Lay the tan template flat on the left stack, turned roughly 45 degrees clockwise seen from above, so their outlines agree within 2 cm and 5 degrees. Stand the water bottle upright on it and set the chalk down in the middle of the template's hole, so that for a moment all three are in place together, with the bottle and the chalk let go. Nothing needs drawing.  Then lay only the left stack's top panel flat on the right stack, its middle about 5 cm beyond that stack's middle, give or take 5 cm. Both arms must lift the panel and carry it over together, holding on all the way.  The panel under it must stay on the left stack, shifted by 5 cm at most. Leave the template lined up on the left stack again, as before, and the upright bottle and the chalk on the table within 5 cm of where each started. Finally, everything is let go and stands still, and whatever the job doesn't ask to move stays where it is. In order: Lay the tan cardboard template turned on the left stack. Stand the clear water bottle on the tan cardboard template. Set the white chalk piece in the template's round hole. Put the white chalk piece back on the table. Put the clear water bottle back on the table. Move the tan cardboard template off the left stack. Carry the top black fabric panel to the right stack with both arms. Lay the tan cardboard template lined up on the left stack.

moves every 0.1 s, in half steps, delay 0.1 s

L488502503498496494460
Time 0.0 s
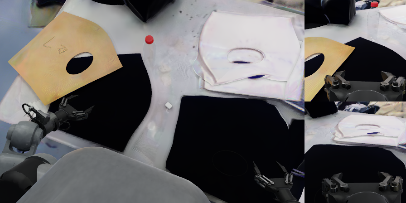C570 R607716262498558582600497504090e533699156 L422717329546558567582501442090e373676193

L478504504496492491460
L451508513493486481466e494492500
L435510515487480473484e486490503
L404520518483472468494
L390520522480468461500
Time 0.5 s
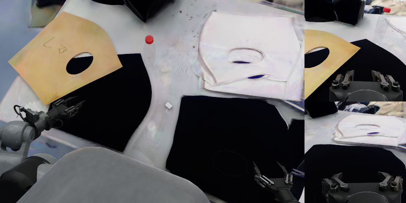C570 R607716262498558582600497504090e533699156 L411719331549554568587479455045e372676193

L382520527479464457500e488506518
L378520529481462456500e476496520
L378526522479464459500
L380526521479464457500
L382522527479464457500e435450532
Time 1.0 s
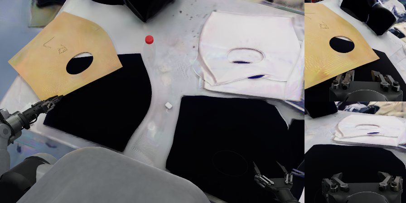C570 R607716262498558582600497504090e533699156 L383722338548546575577437489045e368676199

L378530522477466458500e426436536
L380542517476466456500
L379552515476464456500
L382560516476464456500e441450562
L382566516474466456500e434440579
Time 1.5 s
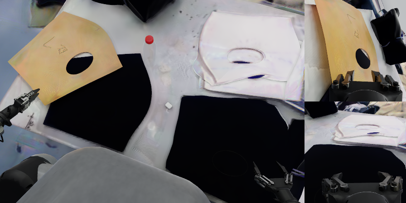C570 R607716262498558582600497504090e533699156 L357728344543541581546413520045e355666209

L398580514478472466500
L418588515483476472500
L459578516490486485500e477496578
L489568515495496498500e486502563
L504548509
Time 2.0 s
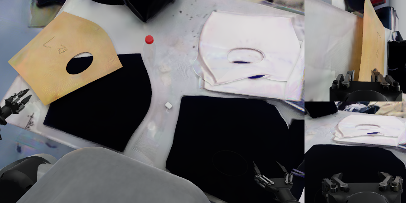C570 R607716262498558582600497504090e533699156 L339747350537542583517409538045e344660229

L502532506
L500520506e492492533
L501518508e487484539
L503516501
L500512496
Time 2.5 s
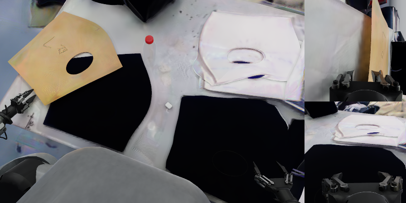C570 R607716262498558582600497504090e533699156 L339751353537541583516409537044e343660236

L500510494
L500510494
L500510494
L500510494
L500510494
L500510494
L500510494
L500510494
L500510494
L500510494
L500510494
L503504503
L507500512
L514500525e490482530
L517502532e490484540
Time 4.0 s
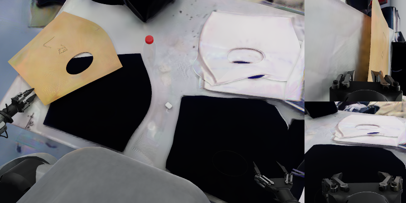C570 R607716262498558582600497504090e533699156 L340751355536542583516409538043e342659238

L521504531
L517504528
L508494514506502498492
L503486501513502495492e499500513
L495470493527500492480e505514507
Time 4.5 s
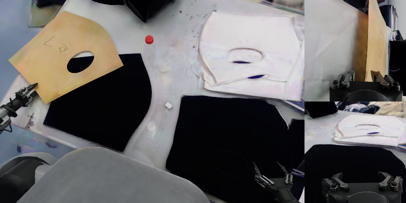C570 R607716262498558582600497504090e533699156 L343750361539537585515407533038e342660243

L499458492535502491484
L497452493540498487480
L497446497542494486488
L496460501526476494493
L498474501509458501500e499480432
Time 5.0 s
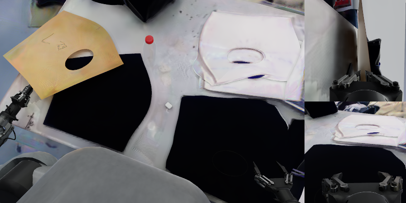C570 R607716262498558582600497504090e533699156 L342738360533505594507400503013e346668238

L513480495504448499500e508486411
L521490494502442495500
L522490496502454495500
L520486501503470497500
L508492503504486499487e523526476
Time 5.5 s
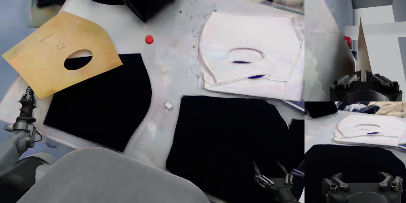C570 R607716262498558582600497504090e533699156 L343736359490504599506400505013e351670222

L506500504501498497487e518522486
L497492503501498491494
L497480503504498483500
L501480502505500481500
L500486500503500481500
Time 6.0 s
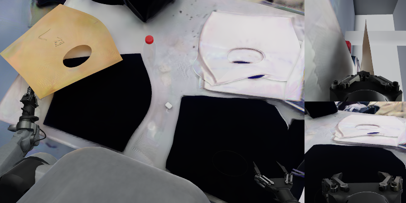C570 R607716262498558582600497504090e533699156 L343735359488504599497400503002e354673219

L500492500501500491498e515512483
L500494500e514512486
L498494501
L500492504
L501494504
